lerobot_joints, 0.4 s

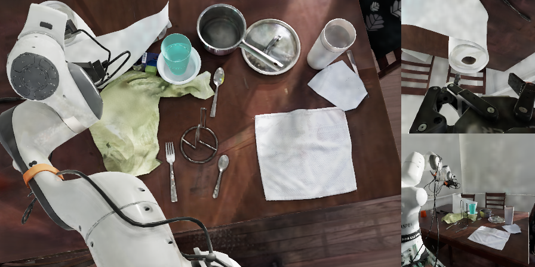R joints 35 34 0 -79 -3 152 3, 709 500 376, 51 34 -79, -57 82 -1, 84. Camera 371 123 1195, 17 1 -99, 6 -100 0
{"j1.pos": 35.1, "j2.pos": 34.5, "j3.pos": 0.1, "j4.pos": -79.3, "j5.pos": -3.1, "j6.pos": 152.2, "j7.pos": 3.4, "grip.pos": 99}

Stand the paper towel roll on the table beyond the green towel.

{"done": true}
